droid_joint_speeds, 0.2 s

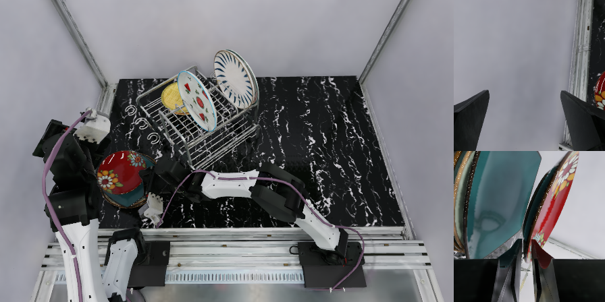R joints 69 132 94 11 -11 -101, 231 297 120, 14 88 -46, -1 46 89, 7. L joints 11 38 61 -38 -17 46, 210 429 361, 84 47 -26, 14 -66 -74, 86. Camera -169 11 963, 50 1 -86, 0 -100 -1

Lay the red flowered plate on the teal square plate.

[0.00, 0.00, -0.01, 0.02, 0.00, 0.01, 1.00, 0.00, 0.00, 0.00, 0.00, 0.00, 0.00, 0.00]
